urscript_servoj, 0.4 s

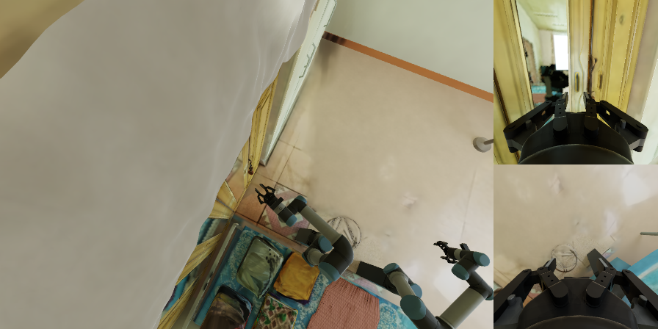R joints -204 -118 115 -90 -89 17, 334 -347 330, 4 0 -100, -66 -75 -2, 85. L joints -109 -89 105 -196 -89 0, 72 992 600, 30 95 0, 95 -30 0, 34. Camera -145 970 1927, 23 12 -97, 48 -88 0
servoj([-3.5639, -2.0524, 2.0110, -1.5655, -1.5557, 0.3040]) # right
rq_move(0) # right
servoj([-1.8979, -1.5522, 1.8250, -3.4150, -1.5500, 0.0002]) # left
rq_move(153) # left

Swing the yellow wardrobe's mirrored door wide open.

servoj([-1.9983, -1.4951, 1.7655, -3.4118, -1.3059, 0.0001]) # left
rq_move(154) # left
